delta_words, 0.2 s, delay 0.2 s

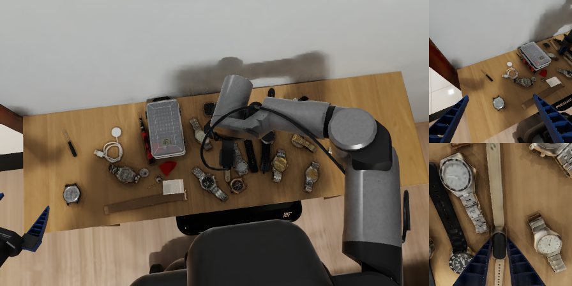R 33 1017 255, 0 100 0, -100 0 -1, 21. L -407 770 41, 22 59 77, 96 -1 -27, 101. Camera 1031, 0 97 22, 100 0 0

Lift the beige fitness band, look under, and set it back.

R up 8 tipaway 0 close 10
